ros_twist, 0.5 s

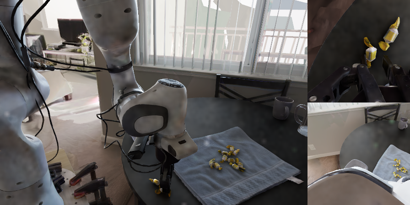R 358 -131 29, 0 0 -100, 74 68 0, 31. Camera 48 -503 531, 52 75 -41, 83 -56 2

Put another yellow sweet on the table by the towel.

twist: {linear: {x: 0.001, y: 0.000, z: 0.152}, angular: {x: 0.00, y: 0.00, z: 0.00}}
gripper: {position: 0.031}
